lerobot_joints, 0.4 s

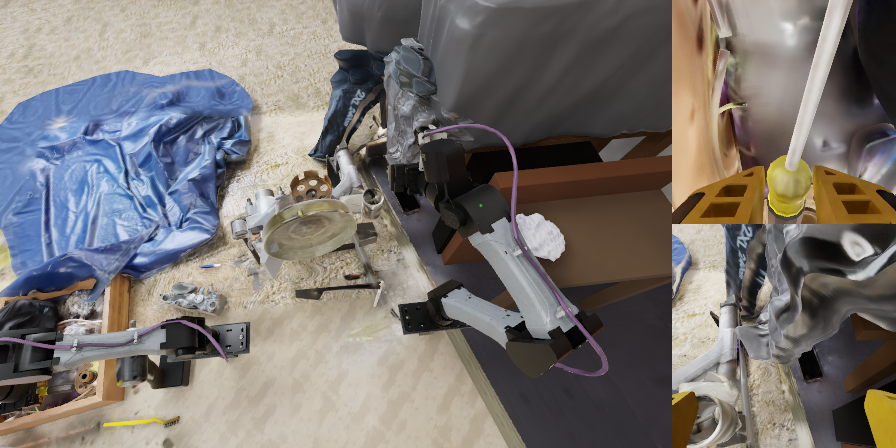R joints 23 53 66 -48 19 13, 272 -254 507, 84 0 -55, 0 -100 1, 93. L joints 97 155 119 -49 1 0, -62 817 93, 0 8 -100, 99 13 1, 24. Camera -173 -31 1107, 47 -3 -88, -11 -99 -2
{"right_j1.pos": 23.1, "right_j2.pos": 52.9, "right_j3.pos": 65.6, "right_j4.pos": -48.3, "right_j5.pos": 19.2, "right_j6.pos": 12.6, "right_grip.pos": 100, "left_j1.pos": 97.3, "left_j2.pos": 155.2, "left_j3.pos": 118.8, "left_j4.pos": -49.2, "left_j5.pos": 0.6, "left_j6.pos": -0.3, "left_grip.pos": 25}

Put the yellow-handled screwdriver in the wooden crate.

{"right_j1.pos": 23.1, "right_j2.pos": 52.9, "right_j3.pos": 65.6, "right_j4.pos": -48.3, "right_j5.pos": 19.2, "right_j6.pos": 12.6, "right_grip.pos": 100, "left_j1.pos": 96.7, "left_j2.pos": 160.9, "left_j3.pos": 123.2, "left_j4.pos": -50.4, "left_j5.pos": 0.2, "left_j6.pos": -0.4, "left_grip.pos": 0}
